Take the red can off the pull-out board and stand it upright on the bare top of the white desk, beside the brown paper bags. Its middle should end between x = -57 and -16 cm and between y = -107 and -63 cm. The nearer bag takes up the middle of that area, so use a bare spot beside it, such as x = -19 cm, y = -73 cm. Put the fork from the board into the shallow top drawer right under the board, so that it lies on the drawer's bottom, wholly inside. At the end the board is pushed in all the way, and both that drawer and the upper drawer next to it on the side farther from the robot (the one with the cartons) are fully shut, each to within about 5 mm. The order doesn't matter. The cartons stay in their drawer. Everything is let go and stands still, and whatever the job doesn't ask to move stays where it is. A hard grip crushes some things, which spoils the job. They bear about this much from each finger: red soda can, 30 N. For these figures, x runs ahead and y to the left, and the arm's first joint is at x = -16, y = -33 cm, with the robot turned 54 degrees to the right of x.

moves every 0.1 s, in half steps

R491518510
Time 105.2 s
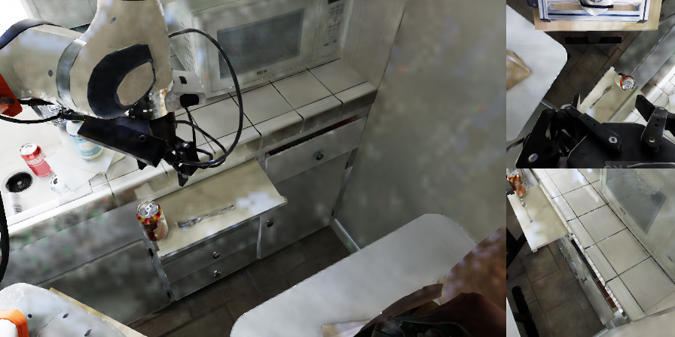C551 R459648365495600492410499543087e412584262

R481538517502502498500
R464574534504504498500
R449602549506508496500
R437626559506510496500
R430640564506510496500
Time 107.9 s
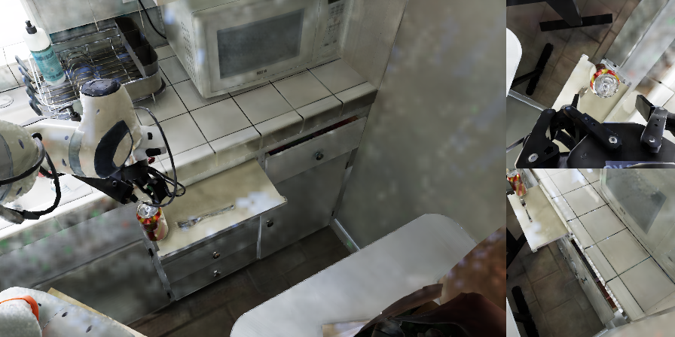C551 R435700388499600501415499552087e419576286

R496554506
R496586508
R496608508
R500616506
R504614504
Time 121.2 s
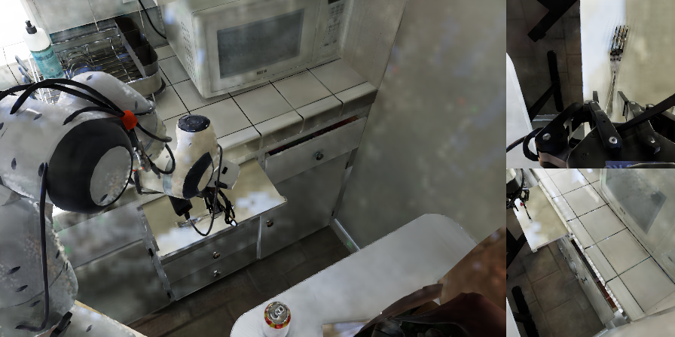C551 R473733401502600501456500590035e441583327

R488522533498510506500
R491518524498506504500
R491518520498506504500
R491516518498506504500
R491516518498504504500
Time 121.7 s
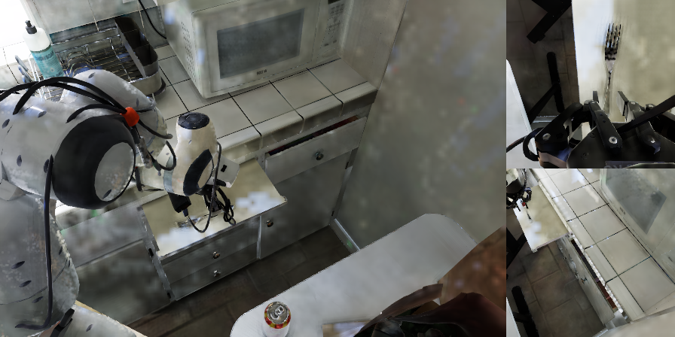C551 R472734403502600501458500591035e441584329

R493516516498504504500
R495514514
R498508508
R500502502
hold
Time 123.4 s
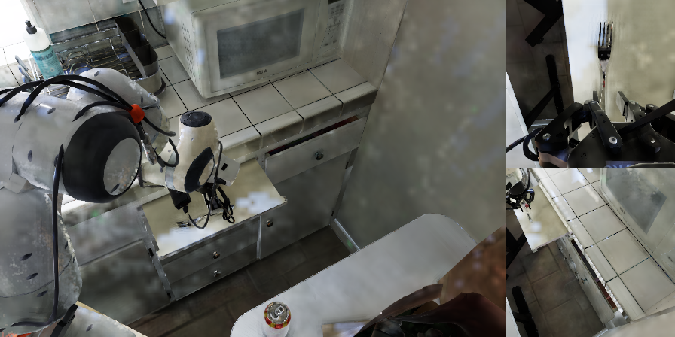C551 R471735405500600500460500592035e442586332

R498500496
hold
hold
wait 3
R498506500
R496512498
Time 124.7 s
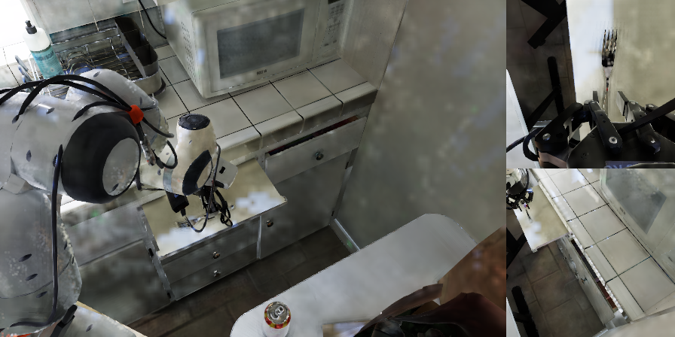C551 R470737403499600499459501591035e442586331

R496524506
R498528508
R501530510
R501532512
R503536512
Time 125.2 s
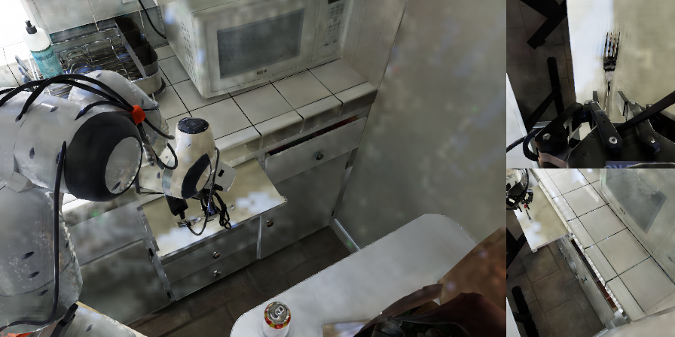C551 R469739402499600499459501591035e442586332

R503538512
R503536514
R503536514
R503536514
R503534516
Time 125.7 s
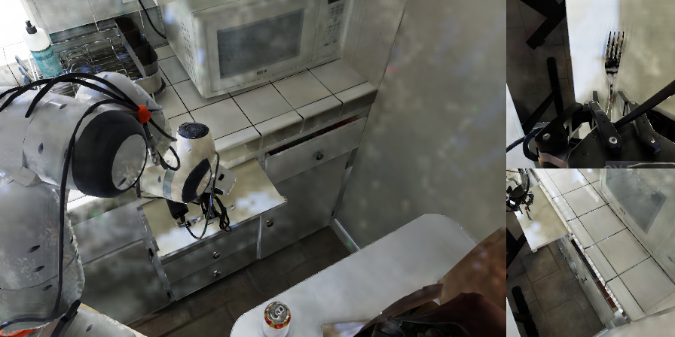C551 R469742402499600499459501591035e443588335

R503536516
R503538516
R500500500500500500500
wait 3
R500496500
R500492500
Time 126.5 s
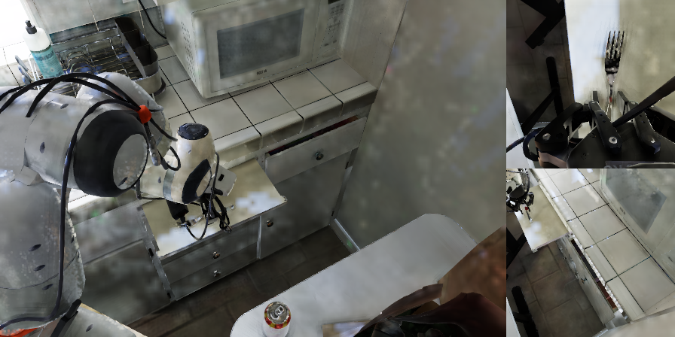C551 R469742402500600499459500591035e443588335

R500492500500500500464
R500494500500500500464
R500496500500500500467
R500498498500500500476
R500500498500500500485
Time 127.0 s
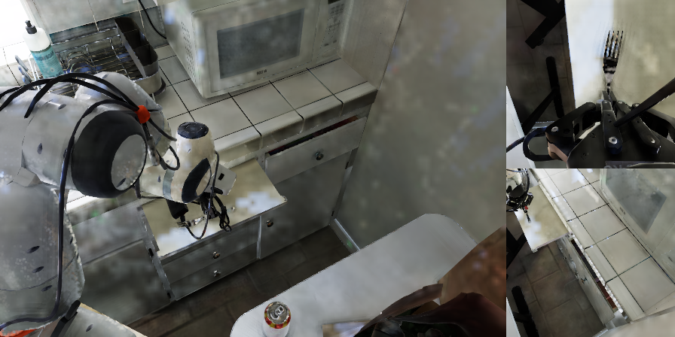C551 R469741402500600500459500591005e443587334

R500500498500500500494
R500500500500500500495
R500500500500500500495
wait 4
R500476500
R500454500
R500438500
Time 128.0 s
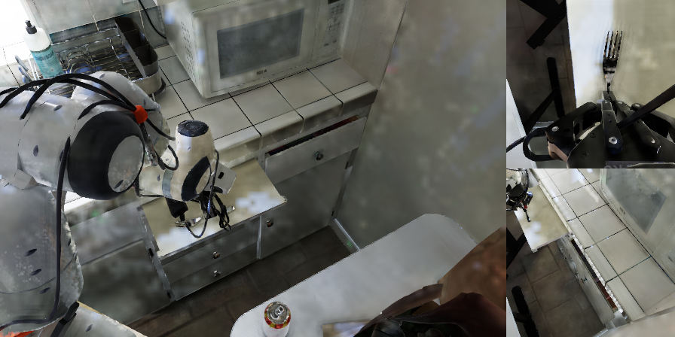C551 R469739402499600499459501591004e442586332

R500428500
R500446500
R500468498
R498488496
hold
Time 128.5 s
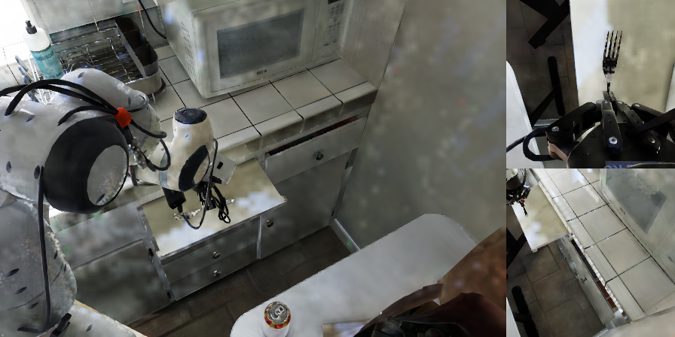C551 R469731402499600500459500591004e440583326

R500504498
hold
R502502504
R502502504
R502502504
R502502504
R502502504
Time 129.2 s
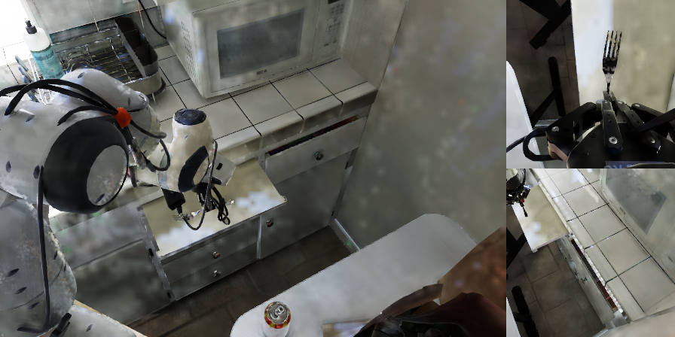C551 R468731401499600499459500591004e440583326

R502502504
R502502504
R502502504
R502502504
R502502504
R502502504
R502502504
R502502504
R502502504
R502502502
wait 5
R500476500
R500452502
R498412502
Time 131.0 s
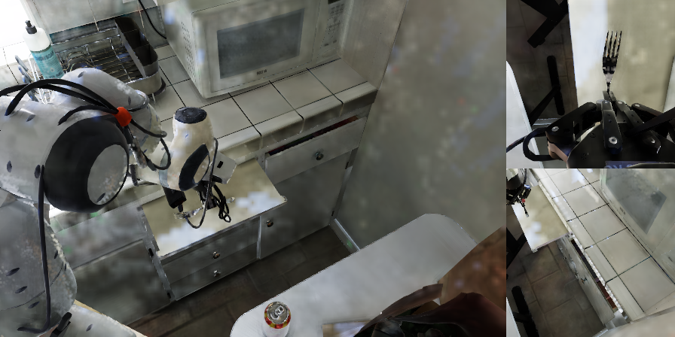C551 R469729403500600500459500591004e439582325

R494376498
R490364497
R484366497
R478394503498494500495
R473422511496488500495
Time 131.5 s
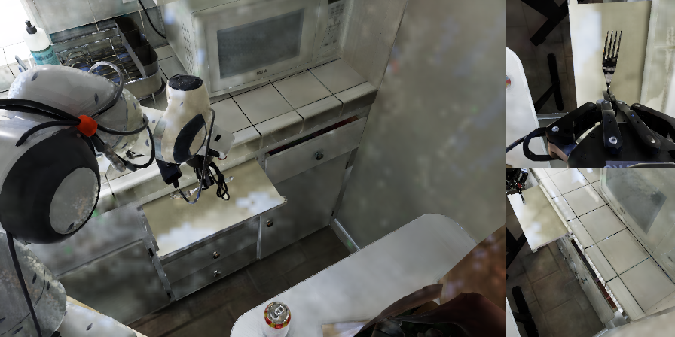C551 R468710407500600501458499591004e435578315

R460454540496470500495
R448474569496454500495
R434490603494438500495
R425502628494430500495
R424512642492426500495
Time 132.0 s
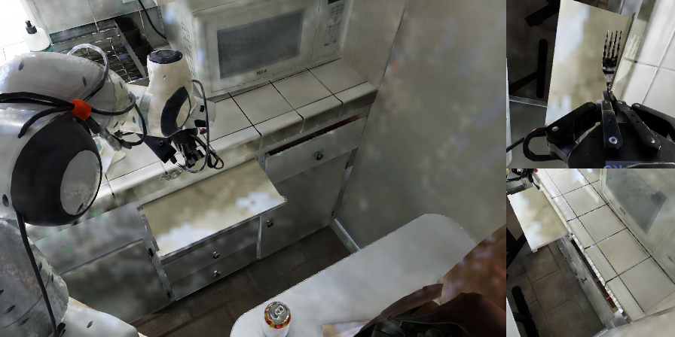C551 R457704422500600503431498573004e434580320

R428516646492426500495
R441518631492434500495
R452516615494442500495
R467518586494456498495
R478520563494466498495
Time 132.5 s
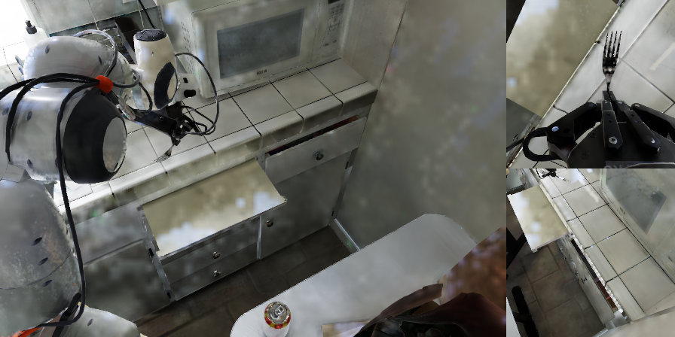C551 R446708444499600502410498543004e435588337

R490530537494480498495
R497540518494488498495
R500540506494494498495
R502534502
R502520504
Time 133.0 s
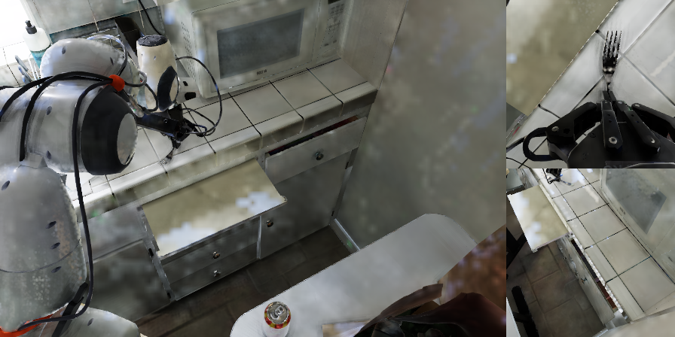C551 R445715447499600499407499537004e436592343

R502506506
R502498504500498498540
R500498504500498498540
R500498502500498498540
R500498502500498498539
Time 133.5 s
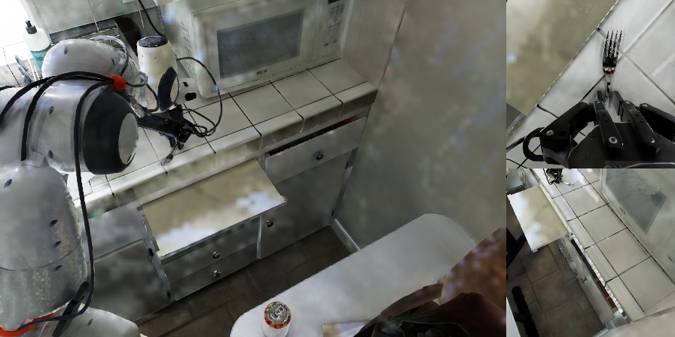C551 R445716447499600499407500537027e436593344

R500498502500498498530
R500498502500498500521
R500498502500500500513
hold
hold
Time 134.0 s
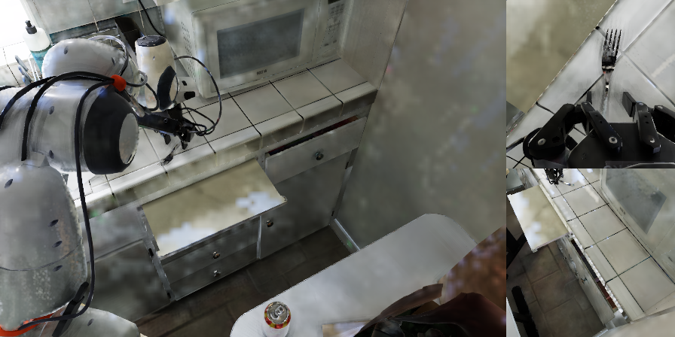C551 R445715448500600500406500535052e436593344

hold
hold
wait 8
R502476496
R502452496
R515442475502492500500
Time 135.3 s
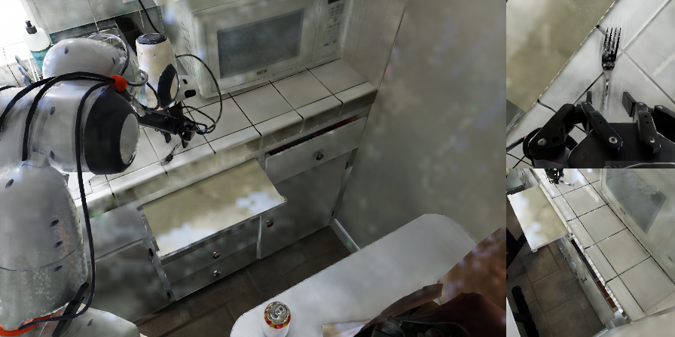C551 R445714449500600500407500536052e437592343

R529436452504484500500
R555454407506468500500
R573474368506458498500
R587496339510450499500
R588508327512444501500
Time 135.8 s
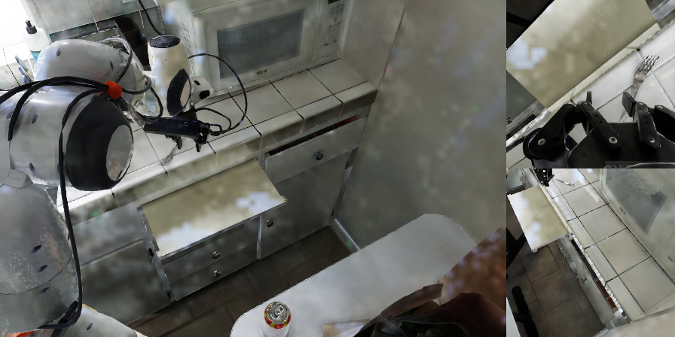C551 R458709435501600502401501516052e438586332

R584526322518442503500
R578538324520442505500
R576552328524442505500
R575560334524444503500
R571560346524446503500
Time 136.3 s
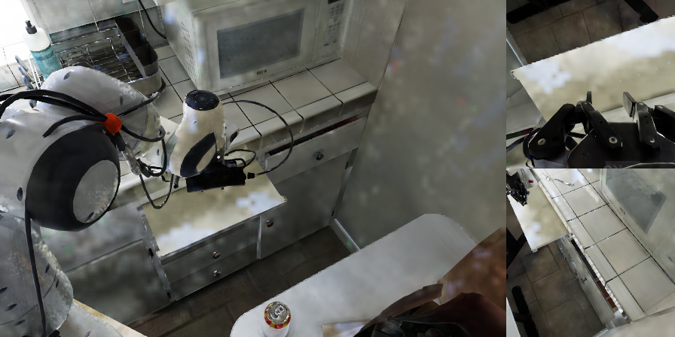C551 R475719408494599511402496481052e440580320

R553542383520460501500
R552538395518462499500
R536524422516470497500
R540546422516470497500
R544568420518470499500
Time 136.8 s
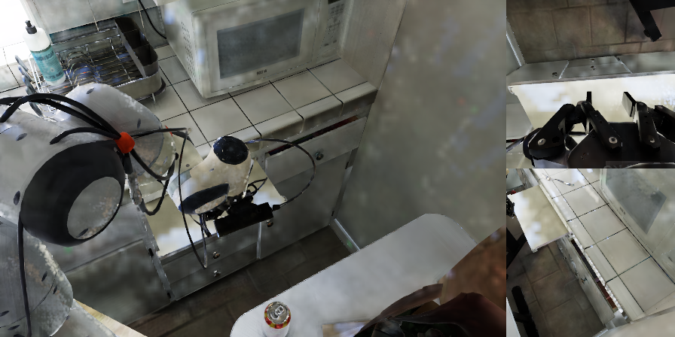C551 R483728392488598518409496459052e443580318

R538562434514476497500
R531586454510484497500
R517602475508492496500
R502596504506496496500
R495586524506498496500
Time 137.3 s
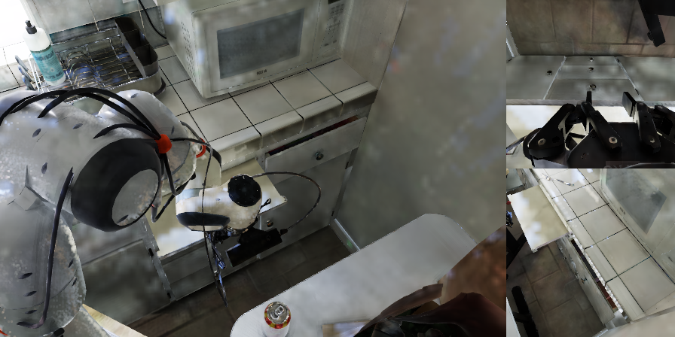C551 R485742386484596523412497452052e451585326

R490556543506500496500
R487532555506500496500
R482512565508500498500
R478502573512500499500
R463498596518502503500
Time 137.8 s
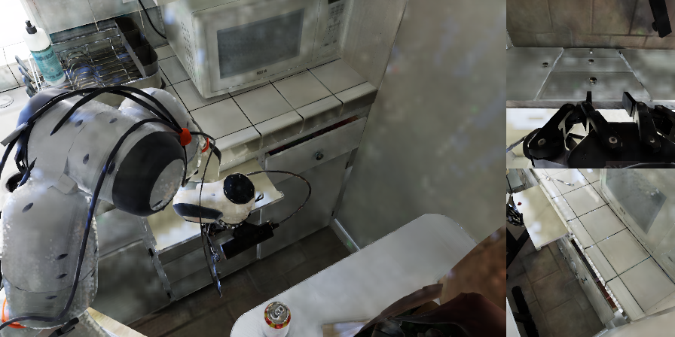C551 R480748395482595526413497451052e455590333

R454496616522500505500
R447496627524500505500
R447498631524500507500
R453500618522500505500
R462502604520500505500
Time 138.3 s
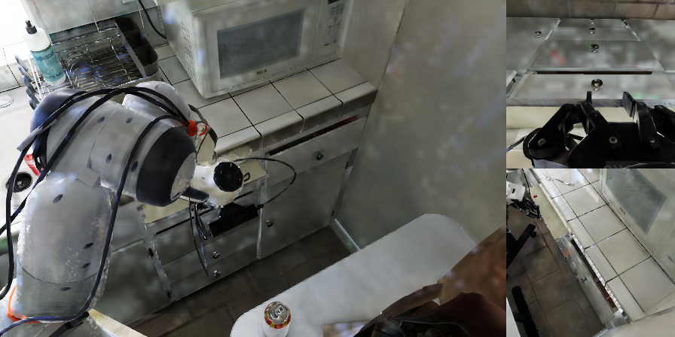C551 R467746418475589539413497451052e457595339

R473504581514500501500
R482504563508500498500
R494504544504502496500
R498506530502502494500
R501506522500502494500
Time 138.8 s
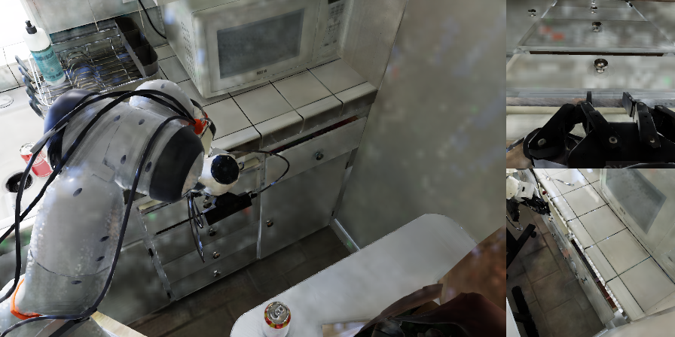C551 R463746429473586543413497450052e459599343

R499506520498504492500
R497504522498504494500
R493502526500502494500
R491500526
R491500526
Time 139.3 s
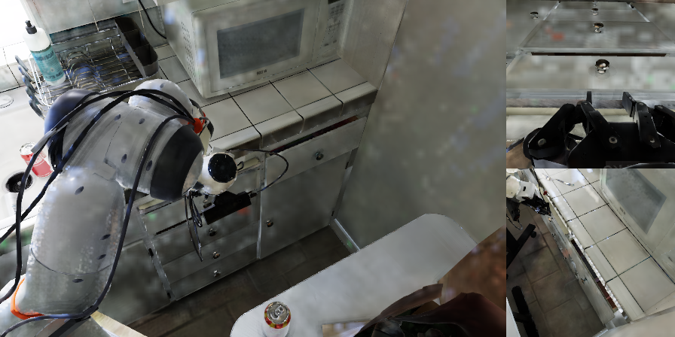C551 R463747429474587543412498452052e459599343

R491500526
R491500526
R491500526
R491500526
R491500524
R491500524
R502506504
R513510485
R524526469
R533542452504500498500
R528568460510500503500
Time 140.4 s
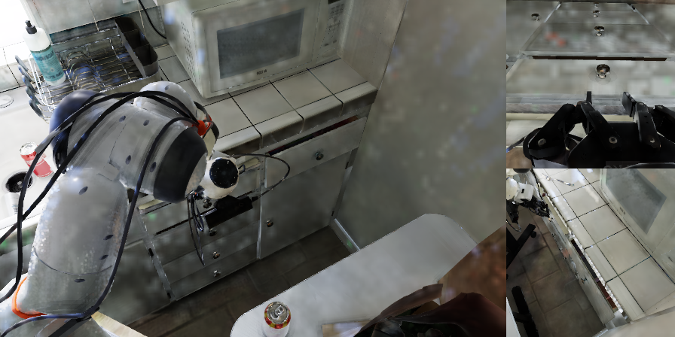C551 R465750427474586544412499452052e461601344

R519588475516500507500
R506592498514500505500
R499590514510500501500
R497574520e501558550
R495558520e479542549
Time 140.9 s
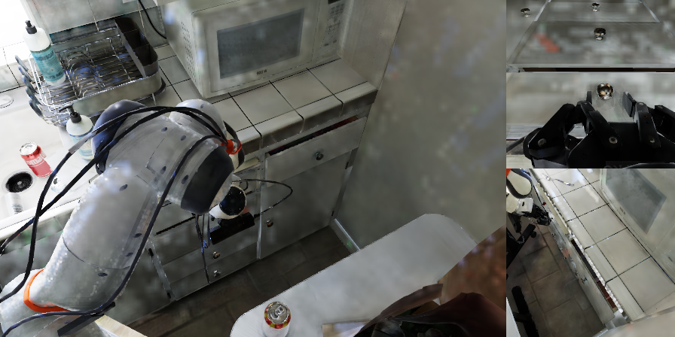C551 R464763427470581551412498452052e469611348

R502538508498500494500
R504520500496500492500
R508510492496500494500
R515506487498502494500
R515506485498502494460
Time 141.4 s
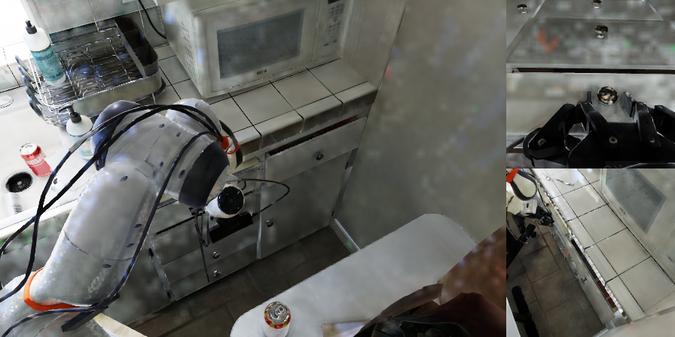C551 R463766430470581551413498451051e467614352

R513506485496502494460
R509504484498500494460
R503502488498498496460
R504500492498500496467
R506500492498498496468
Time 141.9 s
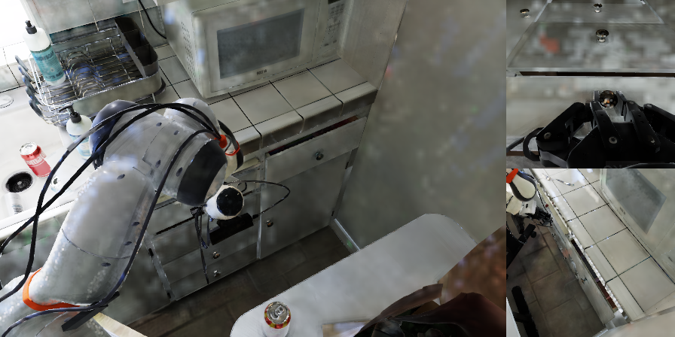C551 R464767429472581551412499452031e466614352

R504500492498498498468
R504500492
R504500492
R504500492
R504500492
R504500492
R504500492
R504500492
R504500494
R504500494
R504500496
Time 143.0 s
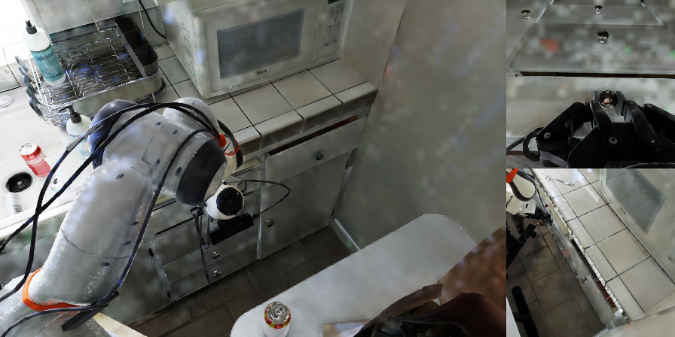C551 R464767428472582550413500451031e466614352

R502500496
R502498498
hold
R515500475496500498490
R527500453494502496490
R547500418490502495490
R562500391486502493490e489462475
